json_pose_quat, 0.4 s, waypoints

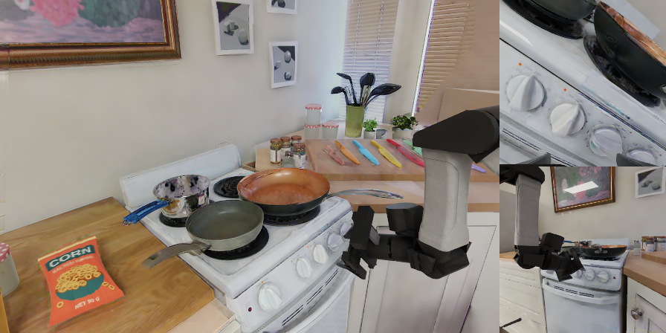R 461 -141 -37, 95 6 -31, 23 -81 54, 74. Camera 150 441 438, 71 -62 -34, -68 -73 -7
{"arm": {"position": [0.461, -0.141, -0.037], "rotation": [0.156, 0.767, 0.263, 0.564], "gripper": 0.074}}

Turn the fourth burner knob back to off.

{"arm": {"position": [0.467, -0.165, -0.034], "rotation": [0.383, 0.596, 0.530, 0.467]}}
